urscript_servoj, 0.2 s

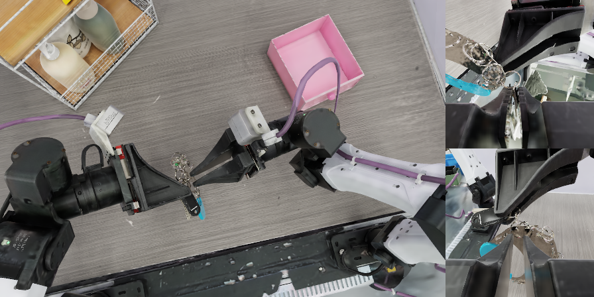R joints 35 96 36 76 -65 19, 204 34 218, -20 97 12, 98 21 -7, 15. L joints -21 64 46 -20 54 -52, 189 67 239, 13 -92 -37, -4 -38 93, 7. Camera 141 5 764, 18 -4 -98, -22 -98 0
servoj([0.6183, 1.6824, 0.6334, 1.3299, -1.1372, 0.3277]) # right
rq_move(209) # right
servoj([-0.3731, 1.1254, 0.8022, -0.3438, 0.9372, -0.9104]) # left
rq_move(235) # left

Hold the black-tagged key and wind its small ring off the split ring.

servoj([0.6133, 1.6818, 0.6238, 1.4364, -1.1263, 0.3645]) # right
rq_move(206) # right
rq_move(255) # left
